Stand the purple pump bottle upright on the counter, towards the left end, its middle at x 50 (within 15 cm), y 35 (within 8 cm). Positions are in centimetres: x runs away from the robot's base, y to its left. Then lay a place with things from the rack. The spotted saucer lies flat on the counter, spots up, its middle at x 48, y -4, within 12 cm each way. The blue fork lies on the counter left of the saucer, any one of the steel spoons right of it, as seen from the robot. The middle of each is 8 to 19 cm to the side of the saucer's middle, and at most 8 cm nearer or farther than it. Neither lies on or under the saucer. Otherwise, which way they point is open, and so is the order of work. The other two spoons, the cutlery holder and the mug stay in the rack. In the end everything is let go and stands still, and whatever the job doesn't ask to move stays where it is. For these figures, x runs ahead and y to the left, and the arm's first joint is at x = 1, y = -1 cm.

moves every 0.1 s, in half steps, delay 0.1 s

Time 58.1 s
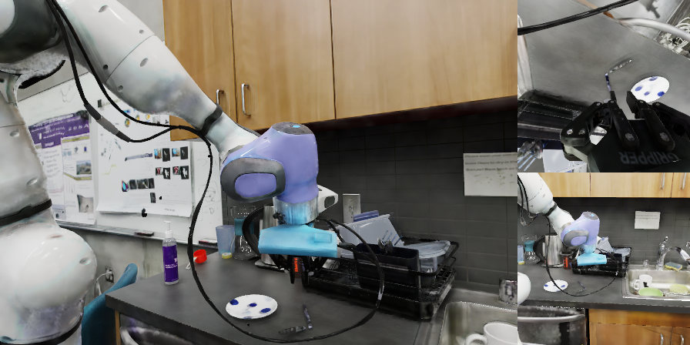C501 R520564422505592539402497520027e419451357

R551464521463468484500
R556468521461468485500
R558470520461468485500
R559470522461468485500
R561470522461468485500
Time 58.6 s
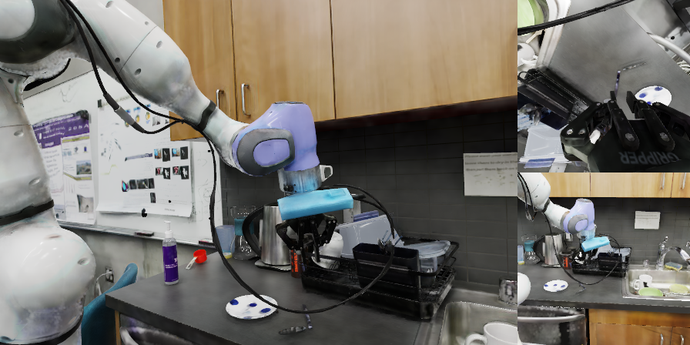C501 R528555425512597522401513496027e420451361

R561468522461468485500
R561468522460466484500
R561468525460466484500
R561468525460464484500
R562468527460464484500
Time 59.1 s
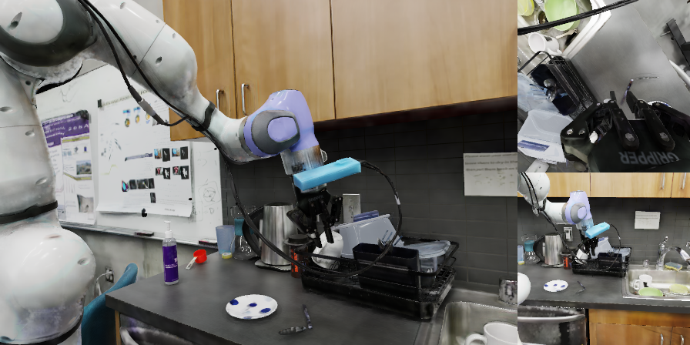C501 R537546428523597505407524471027e423451366

R562468527460462484500
R561468530460462484500
R559468531460464484500
R561472534460464484500
R563478537460464484500
